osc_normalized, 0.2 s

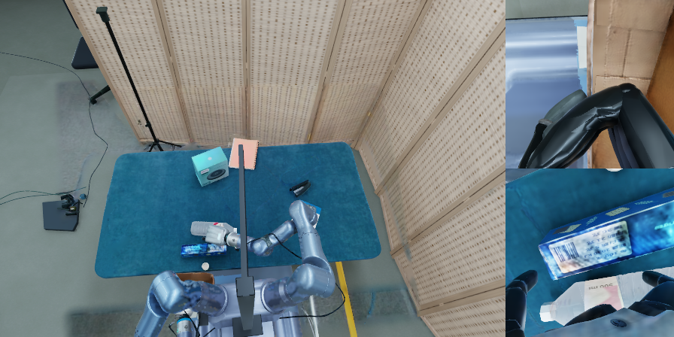R 286 116 57, 15 -5 -99, 30 95 0, 105, tips 10 68 137, 5 159 139, -8 82 87, -26 81 81, -40 82 67. L 32 257 -34, 2 -12 -99, 100 2 2, 3, tips 11 104 97, 31 109 128, 33 87 88, 41 86 64, 54 83 52. Camera -186 -7 1378, 55 -4 -84, -5 -100 1

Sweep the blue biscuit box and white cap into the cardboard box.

[-0.001, 0.006, -0.043, 0.002, -0.002, 0.002, -1.00, 0.000, 0.000, 0.000, 0.000, 0.000, 0.000, 0.000, 0.000, 0.000, 0.000, 0.000, 0.000, 0.000, 0.000, 0.000, 0.000, 0.000, 0.000, 0.000, 0.000, 0.000, 1.00, 0.000, 0.000, 0.000, 0.000, 0.000, 0.000, 0.000, 0.000, 0.000, 0.000, 0.000, 0.000, 0.000, 0.000, 0.000]
